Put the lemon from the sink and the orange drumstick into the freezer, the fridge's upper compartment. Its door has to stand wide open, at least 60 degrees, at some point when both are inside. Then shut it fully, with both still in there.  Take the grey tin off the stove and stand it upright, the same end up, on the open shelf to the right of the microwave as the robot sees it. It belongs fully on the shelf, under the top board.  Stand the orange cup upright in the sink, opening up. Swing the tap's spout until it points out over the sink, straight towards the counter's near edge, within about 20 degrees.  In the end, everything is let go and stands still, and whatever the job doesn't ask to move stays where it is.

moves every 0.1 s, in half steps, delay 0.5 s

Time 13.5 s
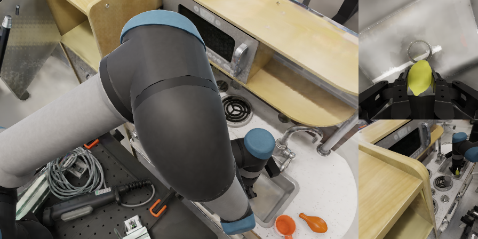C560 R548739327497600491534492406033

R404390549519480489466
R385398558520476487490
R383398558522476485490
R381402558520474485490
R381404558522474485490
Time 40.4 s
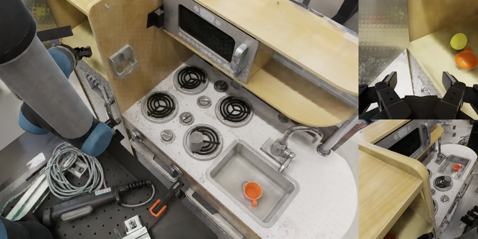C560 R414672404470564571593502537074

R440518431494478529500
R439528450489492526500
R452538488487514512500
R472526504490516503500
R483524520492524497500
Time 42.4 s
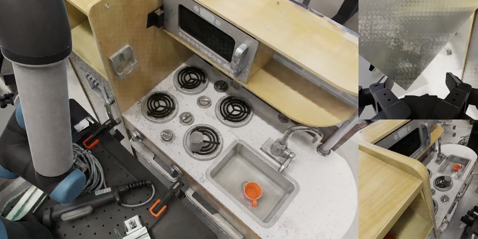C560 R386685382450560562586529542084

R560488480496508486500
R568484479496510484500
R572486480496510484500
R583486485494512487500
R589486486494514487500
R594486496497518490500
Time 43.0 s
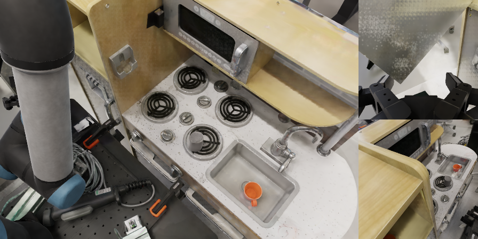C560 R392685380452563561587528540084

R595486503497518494500
R597488515498522498500
R596490524497522496500
R595492530497528496500
R595494532497530496500
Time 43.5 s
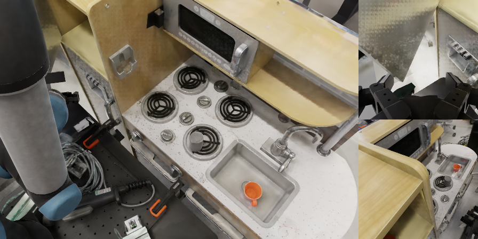C560 R411682376466570563594519529084

R595496534498540498500
R594500536498546498500
R581502536498548500500
R569504535500544500500
R550504530502534502500
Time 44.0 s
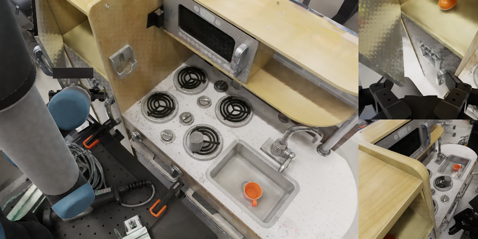C560 R432680381480572566598518510084

R538504527502526502500
R525502519502516502500
R518502516502512500500
R511502511502506500500
R507500509
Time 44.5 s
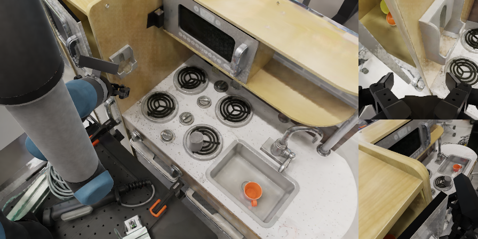C560 R450681389503573568596518477084

R505500505
R503498504
R502498502
R504498501
R504498501
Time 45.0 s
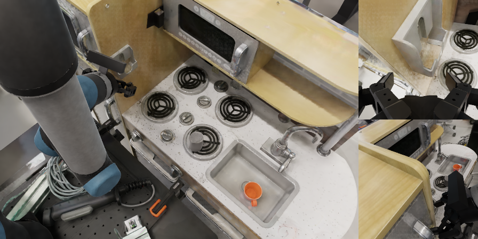C560 R454681392508572569593519469084

R504498501
R504498501
R504498501
R499482476496496497500
R494466452493490493500
R508452426491480491500
R528454420491472493500
R566464419494464499496
R591474425496458503500
R620494432503454504494
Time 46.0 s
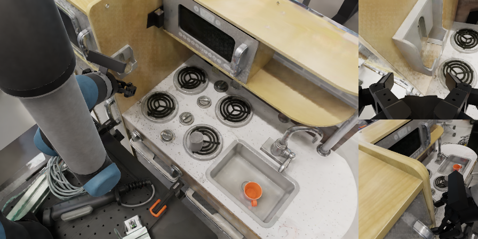C560 R453679388507574567594517471084

R630506434508452503500
R635532442516456502500
R634546446520458501500
R629566451526462501500
R627574451528464498500
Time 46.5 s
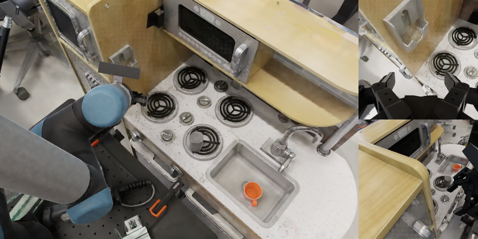C560 R467673371488577563599516498080

R617588452532468498500
R613594453532470498500
R601596454532474498500
R595596455532476496500
R570574464526484497500
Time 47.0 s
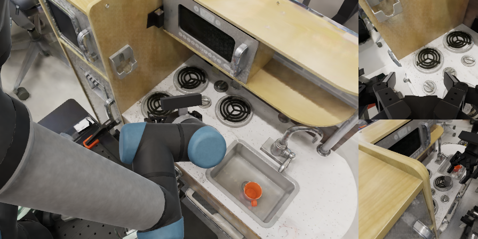C560 R496684358466565567593515533078

R551554475518488498500
R523524489508496499500
R511512494
hold
hold
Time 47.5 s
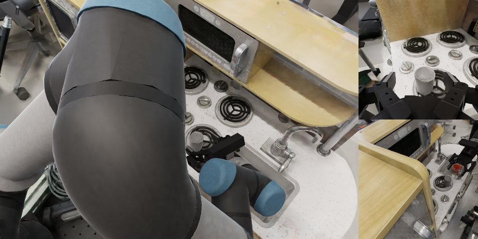C560 R518705349452549573584502554078

hold
hold
hold
hold
R487514520
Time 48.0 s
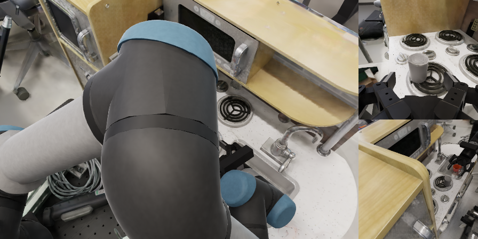C560 R521708347451547574583500555078

R473528540
R463538553
R464536551
R468532545
R471526538
R481516523500500500460
R489506511500500500460
R496500503500500500460
R494500503500500502460
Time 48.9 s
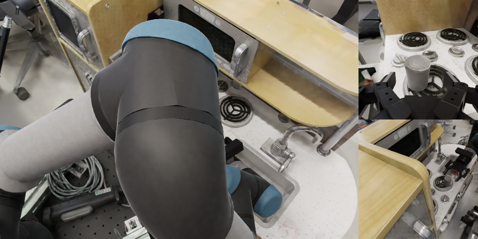C560 R515715357451547574583500555078

R494500501500500502460
R496500501500500502463
R498500500498498500466
R500500500498498500466
R500500500500500500466
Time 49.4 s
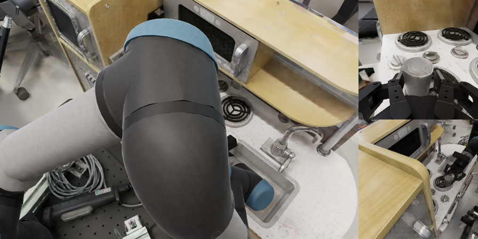C560 R513717359452547574583499555037

hold
hold
hold
hold
hold
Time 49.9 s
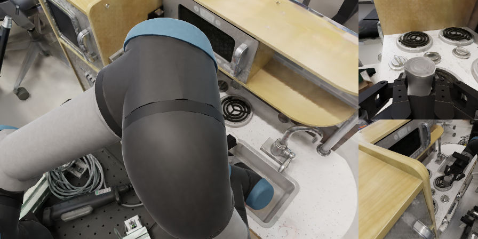C560 R513717359451547573583500556034

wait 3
R502468500
R502438500
R514392498496508499490
R528372496490516499490
R557360490480534501490
R581364487474548501490
R597368483470560502490
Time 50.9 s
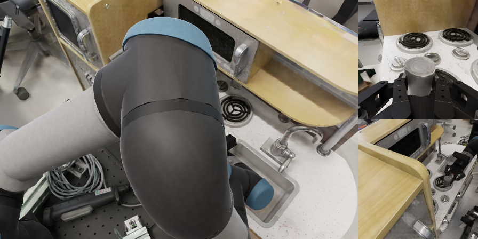C560 R513712359451547574583500555034

R601368483470564500490
R601378483478570499490
R603384482487576496490
R595406483503578490490
R587418484512578484490
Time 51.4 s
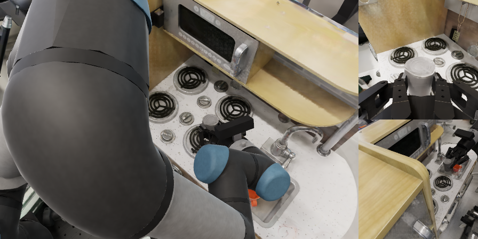C560 R526684357471558576595508530034

R577440490519574479490
R578450496525572478490
R577472516522558483490
R577484532519546487490
R567498552509524493490
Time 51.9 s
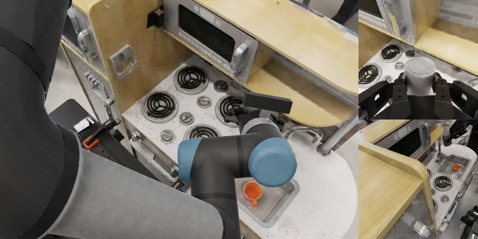C560 R547662354514565575597505478034

R558508557505510495490
R546516556
R541522551
R527524535
R515526524
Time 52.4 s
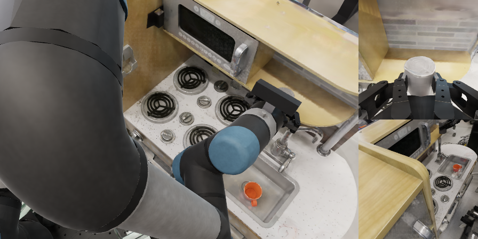C560 R566654357558548566575500434034

R503516510
R501506506
R498500502500500500525
R499500504500500500525
R498500502500500500525
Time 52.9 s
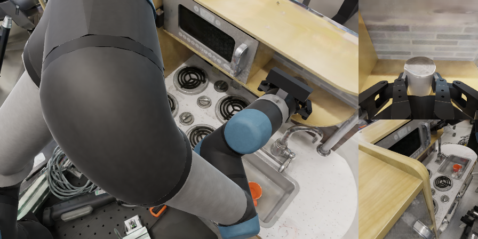C560 R575659366558547566575499434034

R498500502500500500519
R500500500500500500507
hold
hold
hold
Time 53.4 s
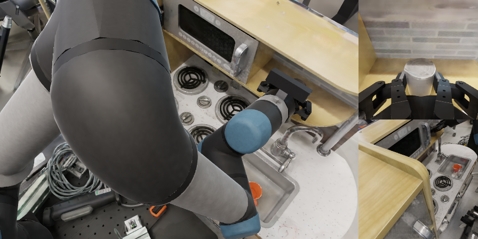C560 R575659367558547566575499434052

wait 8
R479496477
R460494455
R441494423496498503500
R441496409493498505500
R469512401478494515511
R499528403465492523511
R541550414454482530520
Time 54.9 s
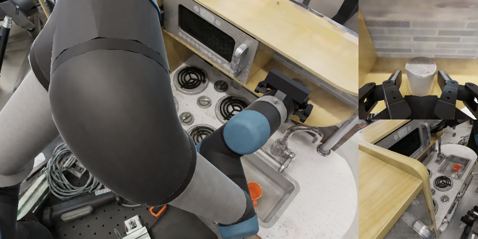C560 R573660365558547566575500434059

R560562419452476531510
R593576441459456528514
R609586453467442527505
R622594476483428522505
R619594488493424521500
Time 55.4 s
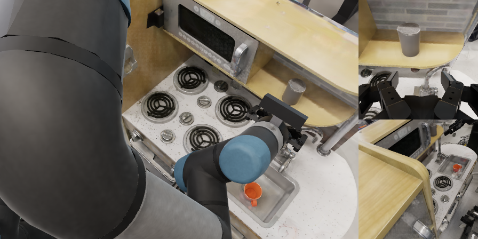C560 R566665343547567558579498438070

R609588502506422515500
R596584509514422514500
R557570521528428510500
R530556530537434507500
R483534541551448503500
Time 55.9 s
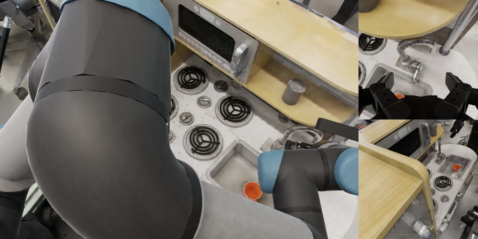C560 R591685333506585552598506480084

R460522546559454502500
R446510552551468503500
R453508553536476501500
R459506554516490502500
R464504551508496499500
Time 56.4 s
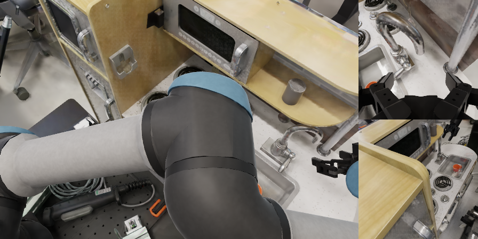C560 R603699338468572562593510536084

R478502533
R492498515
R501496504
R501496504
R499496504
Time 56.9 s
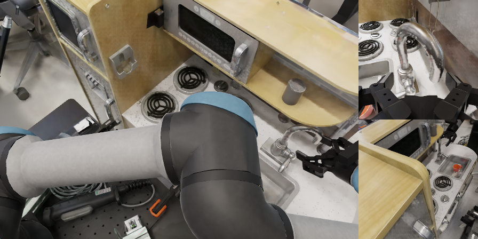C560 R593701349456553572585500552084

R499496504
R500496502
hold
hold
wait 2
R496494482496500499500
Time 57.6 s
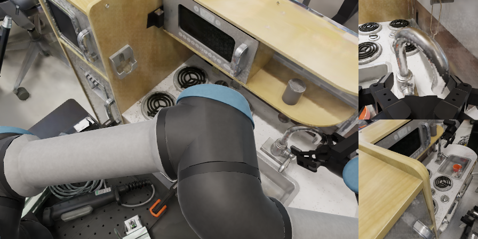C560 R591701352456553572585500552084

R489490465491502495500
R480492444481512490500
R475498435474524485500
R462500439474536489500
R450500446483542492500
R438500462492546497500
R434500472496546499500
R430498489498544500500
R429500499498542500500
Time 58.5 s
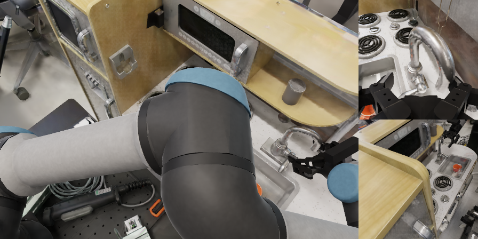C560 R587700343466564569590500544084

R431500513496540501500
R432502523496538501500
R442500532498534500500
R448502537498530500500
R471500524500518500500
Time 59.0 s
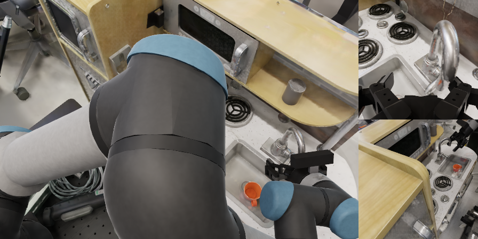C560 R571700337494569572600500508084

R487502510500508500500
hold
hold
R498504498
R498504498
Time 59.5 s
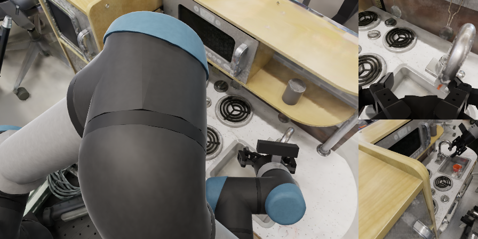C560 R558700344513571570598500483084

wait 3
R510500483
R520498465
R512484442496500503500
R499470432494500501500
R483430432478496503500
R476402439464494505500
R476398459460494505500
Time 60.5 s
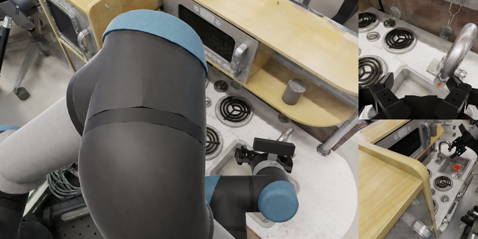C560 R560700341513571570598500482084

R482420474466496504500
R491458491482498500500
R498478498492498499500
R500494502
R502494502
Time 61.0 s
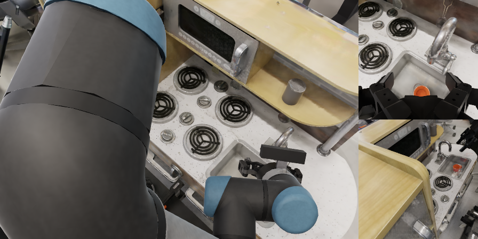C560 R557688328509581558599500484084

R502496502
R502496502
R502496502
R500496502
hold
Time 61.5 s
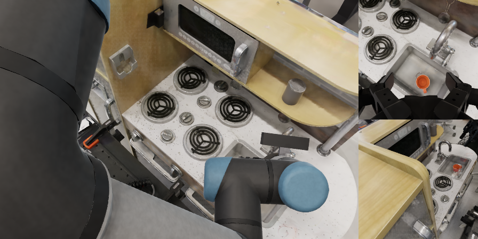C560 R555681325507587549599500486084

hold
hold
hold
hold
hold
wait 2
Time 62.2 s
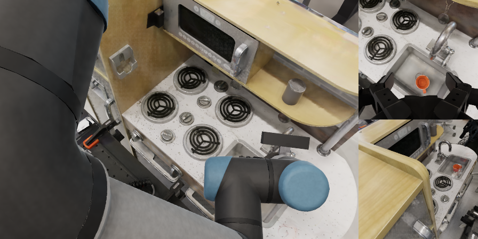C560 R555680326507587549599500486084

hold
hold
hold
hold
hold
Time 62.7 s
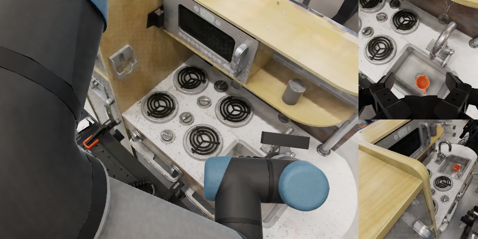C560 R555680326507587549599500486084

hold
hold
hold
hold
hold
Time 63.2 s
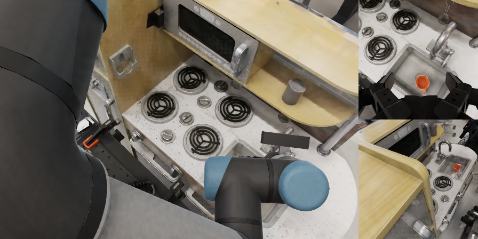C560 R555680326507587549599500486084

done
